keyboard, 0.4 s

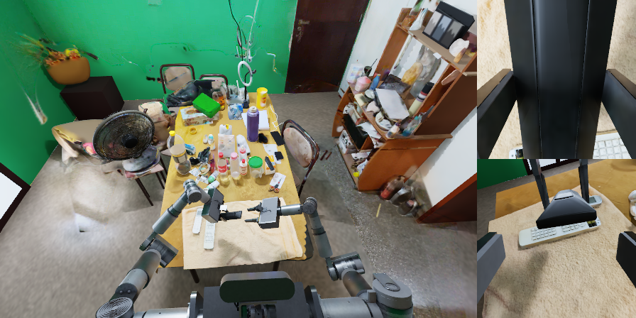R 30 1039 528, -89 43 11, 20 16 97, 61. L -91 1091 553, 48 88 -5, -16 3 -99, 43. Camera 1266, -2 75 66, 100 2 0

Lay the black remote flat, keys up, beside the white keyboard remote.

R> a5 r4 w6 i9 q2 l4 L> x13
